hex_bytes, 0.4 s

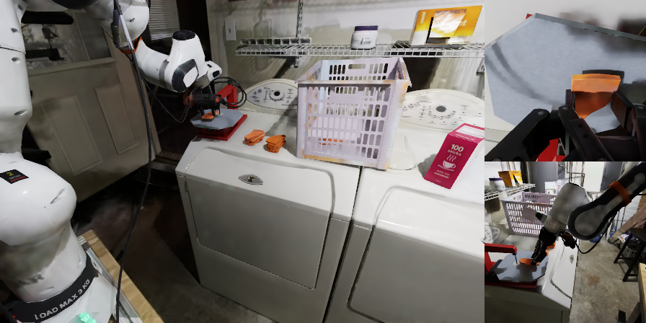R -154 337 942, 5 87 49, -100 0 10, 43. Camera 449, -2 52 85, 100 4 0

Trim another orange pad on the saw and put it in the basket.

8044A642680D8A662CF52
